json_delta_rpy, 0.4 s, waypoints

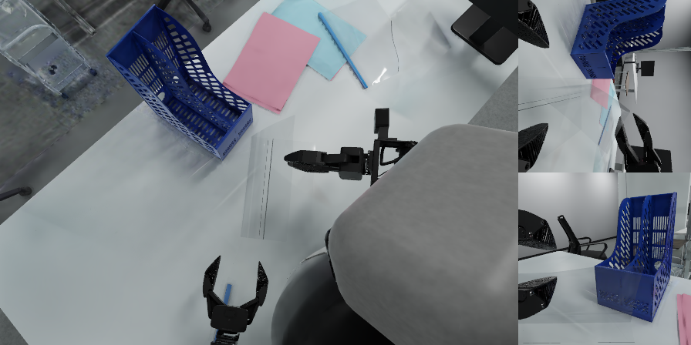R 290 -30 199, 51 79 -32, -17 -27 -95, 35. L 138 172 123, 83 -53 -17, -54 -84 0, 92. Camera 158 112 860, 20 -9 -98, -41 -91 0

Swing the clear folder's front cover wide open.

{"right": {"position": {"x": 19.4, "y": 31.2, "z": 15.9}, "rotation": {"roll": -0.2, "pitch": 0.3, "yaw": -0.1}, "grip": 0.39}, "left": {"position": {"x": -0.2, "y": 0.2, "z": -0.1}}}
